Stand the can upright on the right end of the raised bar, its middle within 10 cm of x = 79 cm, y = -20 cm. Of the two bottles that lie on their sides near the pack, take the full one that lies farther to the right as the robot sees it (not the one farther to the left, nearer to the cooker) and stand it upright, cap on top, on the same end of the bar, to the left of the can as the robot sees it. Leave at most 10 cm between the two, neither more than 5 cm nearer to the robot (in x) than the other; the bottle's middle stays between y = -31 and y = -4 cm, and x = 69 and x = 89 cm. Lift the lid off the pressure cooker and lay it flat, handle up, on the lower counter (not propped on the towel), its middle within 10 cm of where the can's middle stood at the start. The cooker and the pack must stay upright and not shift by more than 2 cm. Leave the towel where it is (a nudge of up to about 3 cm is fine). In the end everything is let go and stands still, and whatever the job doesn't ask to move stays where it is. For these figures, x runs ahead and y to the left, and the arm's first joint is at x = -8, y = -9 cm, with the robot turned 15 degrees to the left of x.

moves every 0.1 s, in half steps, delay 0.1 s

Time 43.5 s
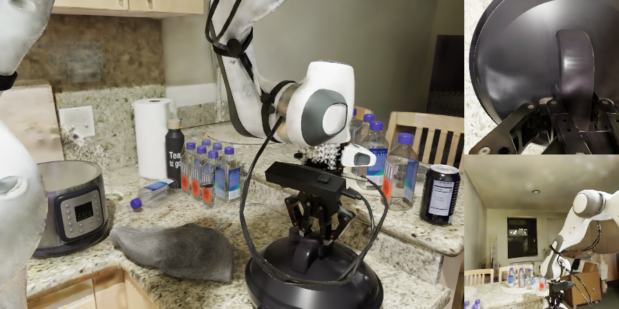C518 R540601408498600498423500564029e482458342

R510508496
R507506494
R507506492
R507506492
R507506492
R507506492
R507506492
R506506491
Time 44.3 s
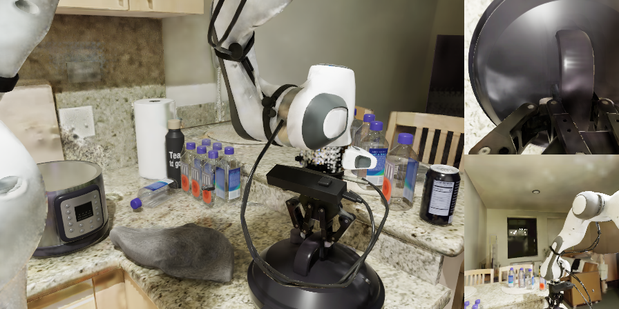C518 R541602409499600499423499564029e483459343

R502506490
R497506490
R493504491
R493504491
R493504491
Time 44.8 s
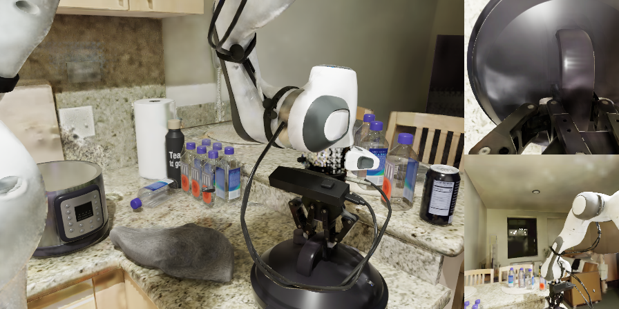C518 R542602409500600501423499564029e483459343

R493504491
R493504491
R493504491
R493504491
R492504493
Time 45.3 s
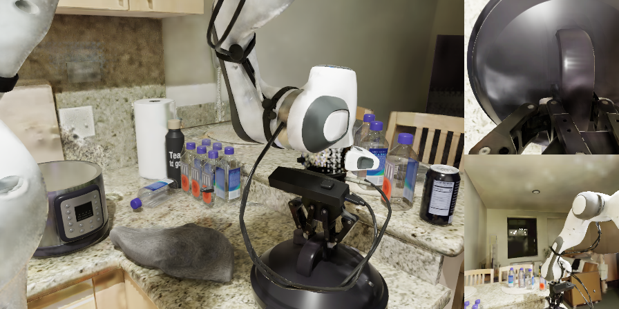C518 R542602409500600501423499564029e483459343

R494504493
R493504495
R495504496
R494504498
R494504498
R494502498497500501533
R494502498497500501533
